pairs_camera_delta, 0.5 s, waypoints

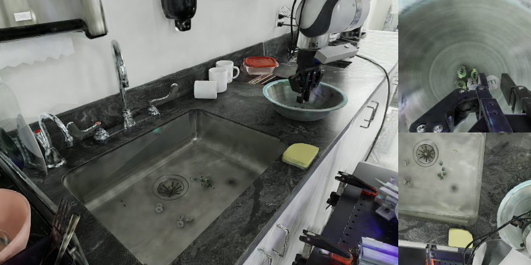R 346 -114 852, 5 86 50, -88 27 -39, 21. Camera 572, -3 -85 -52

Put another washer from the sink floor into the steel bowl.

position x=+4 y=+16 z=+24 rotation rx=+1.1 ry=-0.7 rz=+0.5 grip=-21
